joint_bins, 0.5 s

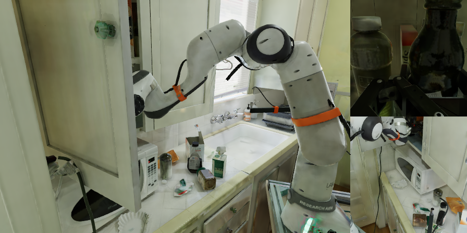R joints -18 25 30 -97 -119 126 -58, 827 -31 501, 82 -57 -10, -57 -82 -1, 63. Camera 251 682 684, 30 -91 -30, -95 -31 0

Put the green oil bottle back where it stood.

128 127 127 128 129 128 128 74
